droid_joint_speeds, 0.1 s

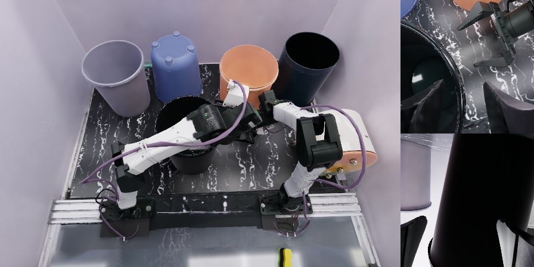R joints 9 101 58 -37 -56 93, 293 -99 120, -2 82 -57, -98 -13 -14, 88. L joints -72 110 124 -72 -40 -40, 219 -68 290, 75 -20 -64, -30 -95 -6, 48. Camera -160 20 937, 47 0 -88, -2 -100 -1

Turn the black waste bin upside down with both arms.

[0.01, 0.04, -0.02, 0.06, -0.01, 0.02, 0.01, -0.02, -0.02, 0.00, 0.06, -0.07, 0.04, 0.45]
